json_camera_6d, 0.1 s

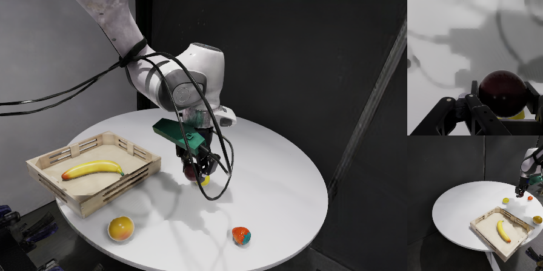R -28 110 688, -10 87 49, -75 -39 53, 52. Camera 532, 12 -88 -46
{"arm": {"position": [-0.028, 0.110, 0.688], "rotation": [-0.650, 0.314, -0.692, -0.753, -0.391, 0.530], "gripper": 0.052}}

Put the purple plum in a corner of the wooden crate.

{"arm": {"position": [-0.105, 0.066, 0.715], "rotation": [-0.647, 0.289, -0.706, -0.754, -0.382, 0.534], "gripper": 0.013}}
